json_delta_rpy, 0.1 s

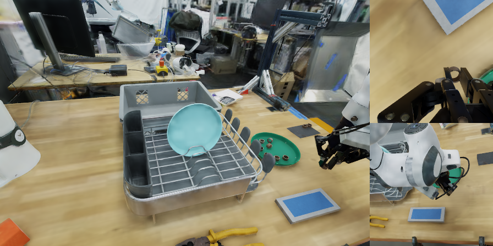R 397 10 79, 3 -1 -100, 56 83 1, 18. Camera 125 539 480, 79 -20 -58, -21 -98 5

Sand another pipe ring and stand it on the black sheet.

{"arm": {"position": {"x": 11.9, "y": -7.5, "z": 0.3}, "rotation": {"roll": -0.1, "pitch": 0.2, "yaw": -2.3}, "grip": 0.00}}
